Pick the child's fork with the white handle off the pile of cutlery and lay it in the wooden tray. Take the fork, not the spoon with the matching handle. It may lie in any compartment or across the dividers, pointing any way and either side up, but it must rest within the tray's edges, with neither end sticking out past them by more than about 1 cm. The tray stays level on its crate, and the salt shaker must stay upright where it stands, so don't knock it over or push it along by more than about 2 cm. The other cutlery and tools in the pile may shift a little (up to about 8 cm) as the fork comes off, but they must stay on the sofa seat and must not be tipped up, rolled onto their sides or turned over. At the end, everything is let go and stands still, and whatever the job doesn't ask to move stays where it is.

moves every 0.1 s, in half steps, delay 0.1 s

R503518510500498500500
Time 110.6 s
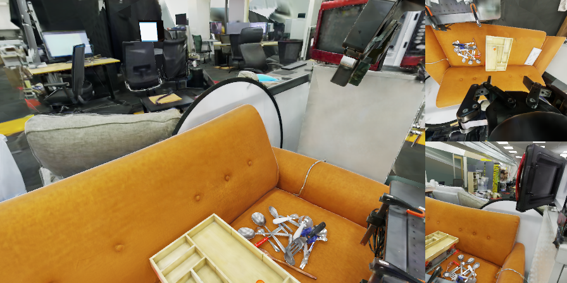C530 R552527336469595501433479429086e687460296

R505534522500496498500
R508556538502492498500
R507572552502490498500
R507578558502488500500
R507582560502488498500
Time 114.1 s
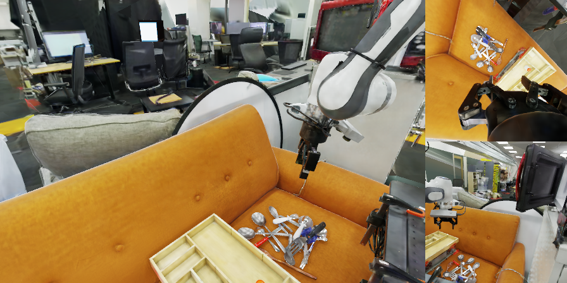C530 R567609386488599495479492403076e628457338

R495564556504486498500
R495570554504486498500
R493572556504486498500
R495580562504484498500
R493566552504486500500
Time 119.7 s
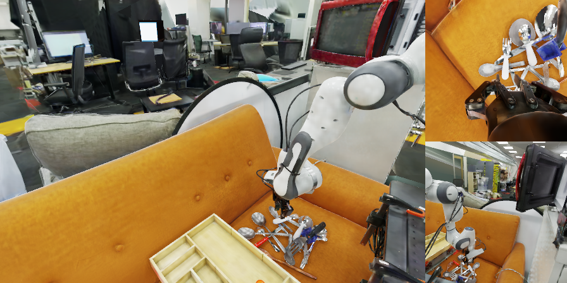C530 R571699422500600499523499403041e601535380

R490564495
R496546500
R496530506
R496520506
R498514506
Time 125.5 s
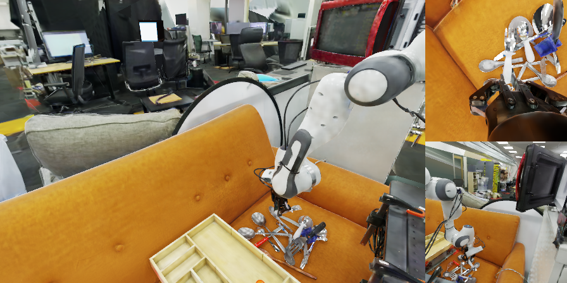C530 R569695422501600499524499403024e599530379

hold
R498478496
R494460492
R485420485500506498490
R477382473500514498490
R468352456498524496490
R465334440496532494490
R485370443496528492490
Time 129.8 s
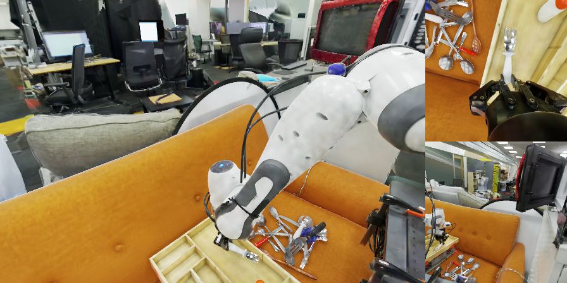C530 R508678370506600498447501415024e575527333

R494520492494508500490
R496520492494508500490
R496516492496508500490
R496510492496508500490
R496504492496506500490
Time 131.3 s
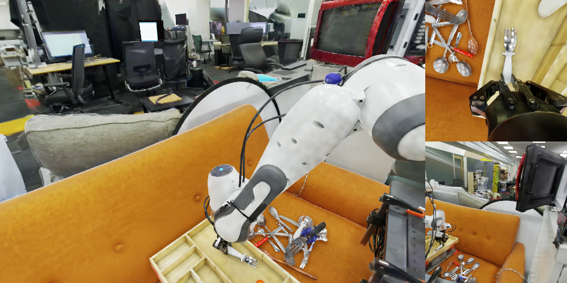C530 R508682369505600496445499417024e575531334

R500500500500500500524
R500500500500500500524
R500500500500500500523
R500500500500500500514
R500500500500500500505
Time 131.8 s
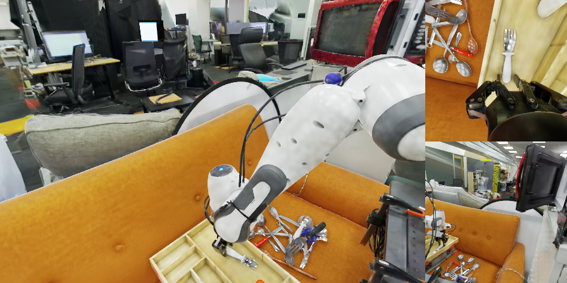C530 R508682369505600495444499417045e575531334

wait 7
R500484500
R500468500
R500436500500500500507
R504406500500500498507
R510382499500500498529
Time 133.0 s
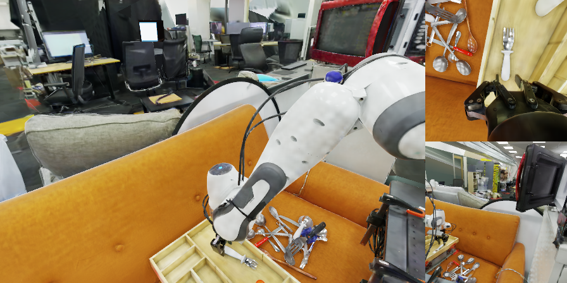C530 R506680369504600495444498417052e575529334

R520368499500498496524
R528382497502498496529
R534400494502496494520
R538434494504496494511
R538462494504496494500
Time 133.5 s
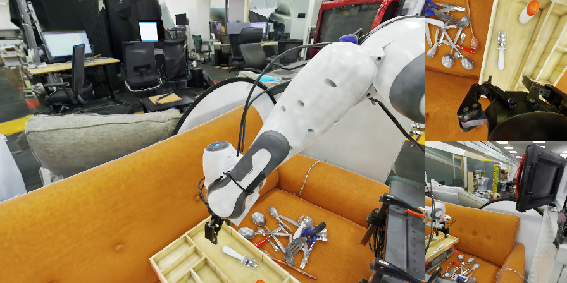C530 R503661370503600493443496418087e576516334

R536480496504496494500
R532486498506496494500
R526486501506494496500
R522484501506494496500
R518484501504496496500
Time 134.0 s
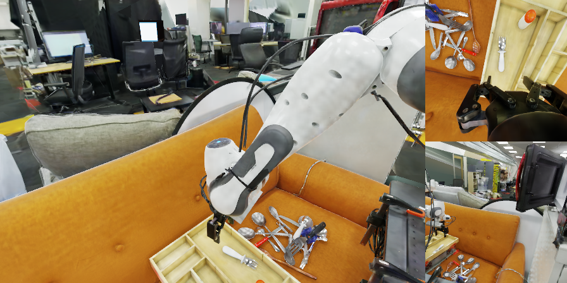C530 R506660369504600494444497417086e577512333

R514488501
R508492502
R504498502
hold
R498504500
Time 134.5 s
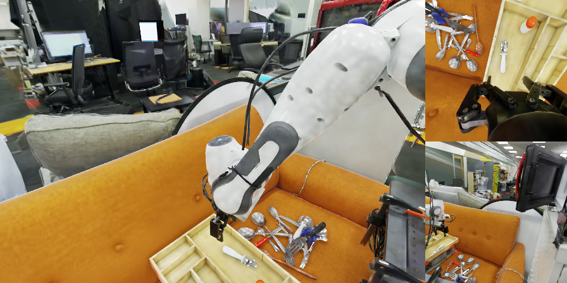C530 R508658369506600495445499416086e578510332

R498504500
R496504500
R496504500
R496504500
R496504500
R496504500
R496504500
R496504500
R496504500
R496504500
R496504500
R496504500
R496504500
R496504500
R496502500
hold
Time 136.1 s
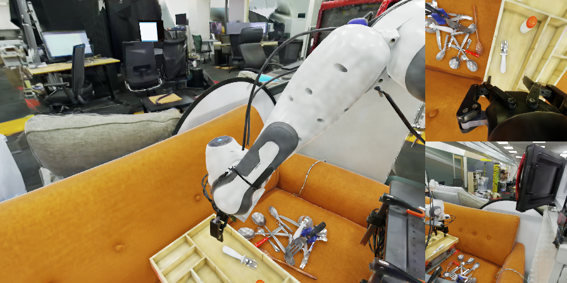C530 R508658369506600495445499417086e578510332

hold
hold
hold
hold
hold
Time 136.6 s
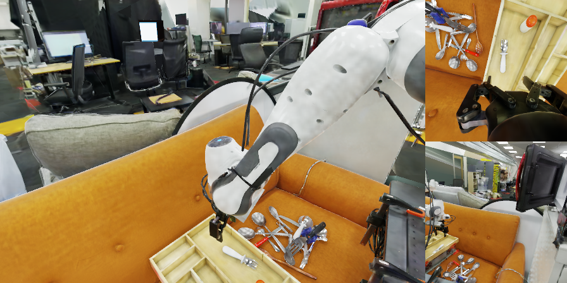C530 R507658369506600495445499417086e577510332

hold
hold
hold
hold
hold
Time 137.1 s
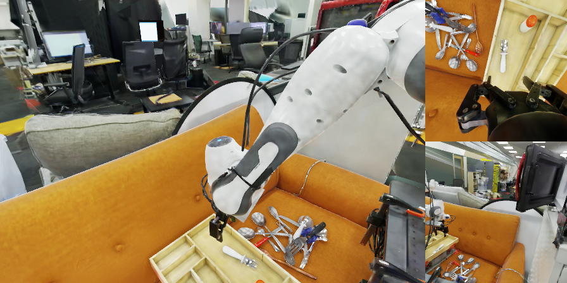C530 R507658369506600495445499417086e577510332

done
